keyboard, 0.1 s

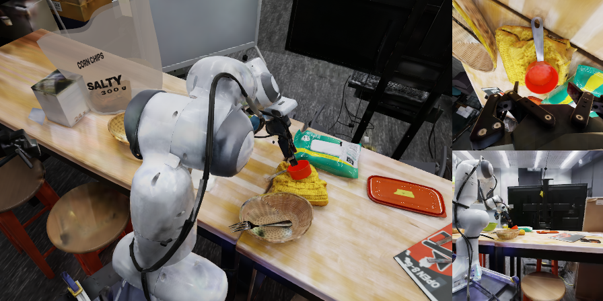R 239 748 681, 47 79 -39, 18 35 92, 89. Camera 828, 1 72 69, 100 -2 0

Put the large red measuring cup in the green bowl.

> d2 f4 s2
